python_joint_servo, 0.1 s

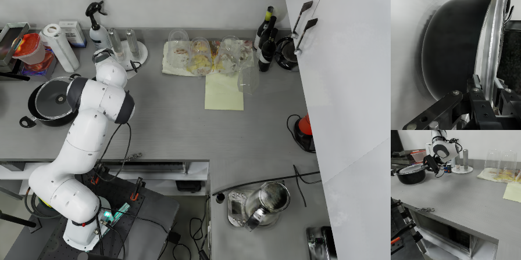R joints -11 52 32 -100 39 115 -46, 484 359 123, -49 77 -41, -23 35 91, 16. Camera -71 -490 1360, 42 16 -89, 36 -93 0
arm.servo_j([-0.200, 0.914, 0.552, -1.738, 0.689, 2.011, -0.797])
arm.gripper.move(0.016)

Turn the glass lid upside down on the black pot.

arm.servo_j([-0.198, 0.916, 0.553, -1.732, 0.688, 2.010, -0.791])
arm.gripper.move(0.044)
